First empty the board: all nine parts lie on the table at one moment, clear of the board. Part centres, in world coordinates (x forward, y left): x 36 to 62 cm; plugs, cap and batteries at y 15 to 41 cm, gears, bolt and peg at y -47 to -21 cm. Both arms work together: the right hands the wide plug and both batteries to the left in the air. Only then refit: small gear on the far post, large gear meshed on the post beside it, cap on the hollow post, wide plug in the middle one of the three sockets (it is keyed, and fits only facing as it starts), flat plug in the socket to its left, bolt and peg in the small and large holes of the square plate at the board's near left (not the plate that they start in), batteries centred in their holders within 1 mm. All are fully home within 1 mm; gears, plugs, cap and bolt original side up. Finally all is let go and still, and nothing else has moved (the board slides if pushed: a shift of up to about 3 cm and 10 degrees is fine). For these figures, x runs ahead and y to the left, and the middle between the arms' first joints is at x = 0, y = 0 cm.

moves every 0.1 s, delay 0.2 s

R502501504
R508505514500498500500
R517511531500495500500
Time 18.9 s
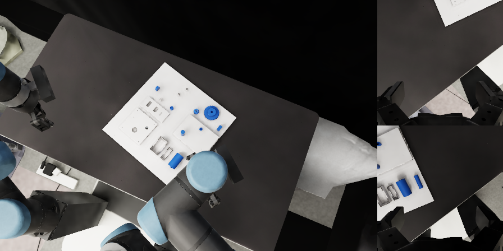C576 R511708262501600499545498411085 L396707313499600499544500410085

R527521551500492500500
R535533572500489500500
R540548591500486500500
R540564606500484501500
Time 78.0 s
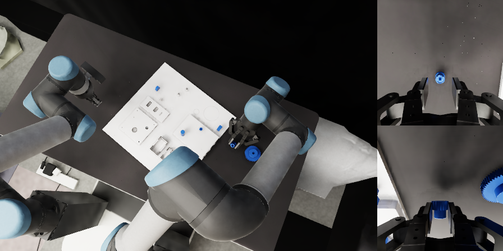C576 R546776301460575448579500439020 L408773345500600500577500436030

R499505500487499510490
R499505500487500510490
R499505500487500510490
R499505500486500511490
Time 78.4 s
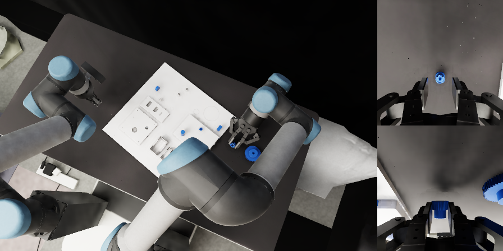C576 R545777301453564439580501439020 L408773345500600500577500436030

R499505500488500509490
R499504500491499506490
R498504500494499504490
R498503500496499502490
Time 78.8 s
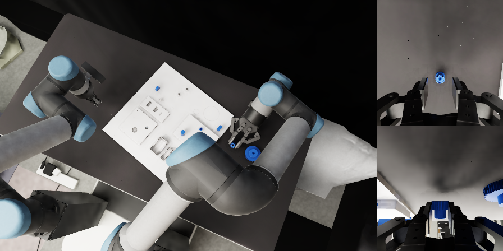C576 R546777301448554434579501439019 L408773345500600500577500436030

R498503500
R498503500
R499503500
R499502500
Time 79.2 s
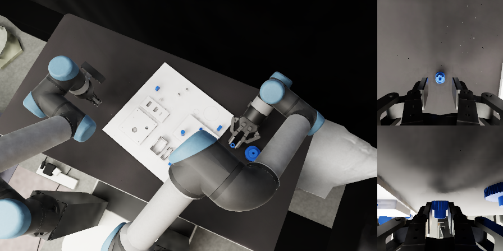C576 R545777301448552432580500439019 L408773345500600500577500436030

hold
hold
hold
hold
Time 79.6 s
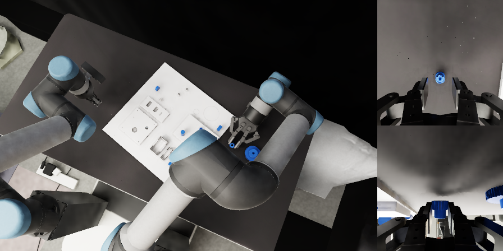C576 R545778302448551431580500440019 L408773345500600500577500436030

hold
R500501500
hold
R500502500
R500503500
R500503500
R500503499
R500503499
R500503499
R500502499
R500502499
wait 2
R500501500500500500516
R500500500500500500516
R500500500500500500516
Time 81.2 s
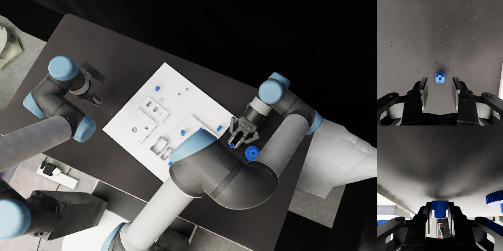C576 R545779301448551431580500440019 L408773345500600500577500436030

R500499500500500500516
R500496500506501495515
R500493500512501491500
R500491500518501486500
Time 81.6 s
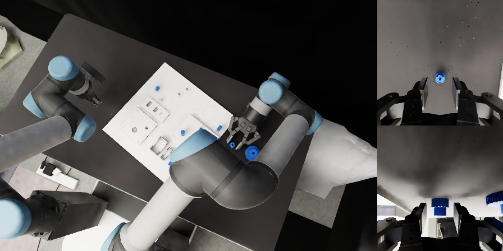C576 R545779301448551431580500440035 L408773345500600500577500436030

R500488501521501483500
R500488501523501482500
R500487501524501481500
R500487501525501481500
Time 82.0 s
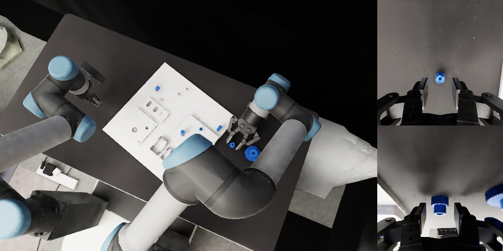C576 R545778301454566440579500439035 L408773345500600500577500436030

R501487501525501481500
R501487501525501480500
R501488500525501480500
R500488500525502480500
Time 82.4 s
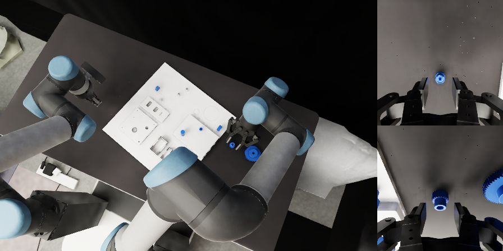C576 R545776301465583455579500438035 L408773345500600500577500436030

R500488500525502480500
R500488500525502481500
R500488501525501481500
R500489501525501481500
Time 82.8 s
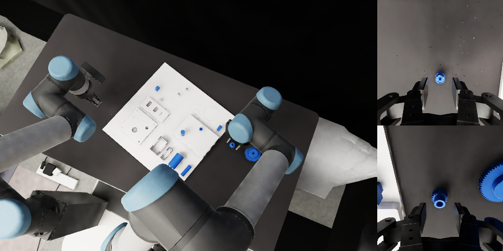C576 R545774301479594474578500437035 L408773345500600500577500436030

R500489501525501480500
R500491500519501485500
R500492500513501489500
R500493500507500494500
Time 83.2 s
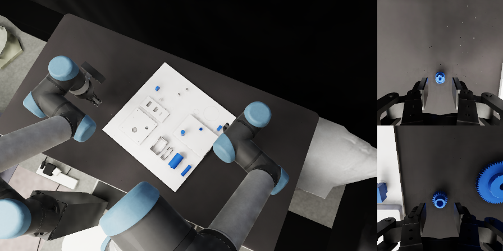C576 R545773301494600493577500437035 L408773345500600500577500436030

R500495501504500497500
R500495501
R500496501
R500496501
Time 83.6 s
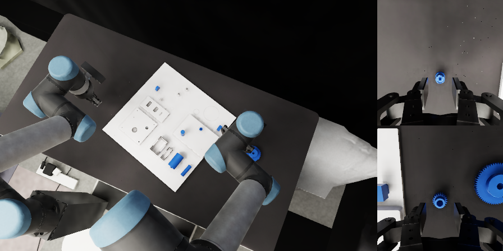C576 R545772301499600499577500436035 L408773345500600500577500436030

R501497501
hold
hold
hold
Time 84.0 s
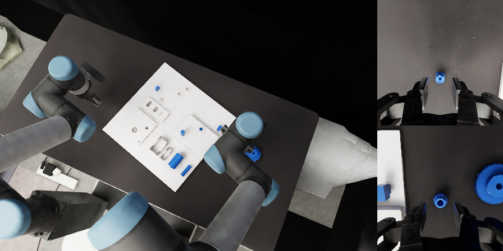C576 R545771301500600500577501436035 L408773345500600500577500436030

hold
R482500512
R441499534
R398497552
R405498547
R405498542
R433500527
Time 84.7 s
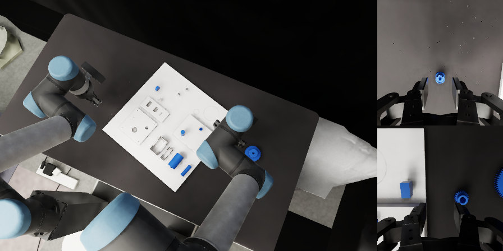C576 R531770310500600501577501436035 L408773345500600500577500436030

R456501516
R475502509
R487502504
R493503502
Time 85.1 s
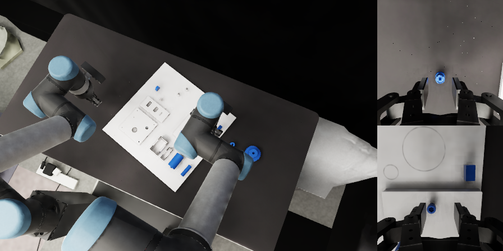C576 R516769316500600501577501436035 L408773345500600500577500436030

R497503500
R499502500
hold
hold
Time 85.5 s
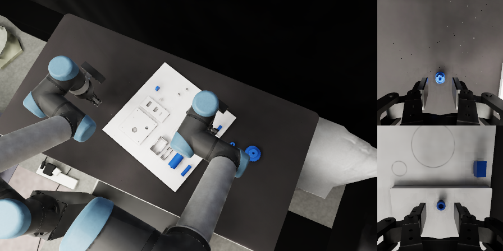C576 R514770316499600500577501436035 L408773345500600500577500436030

R502500499
R502500499
R502499499
hold
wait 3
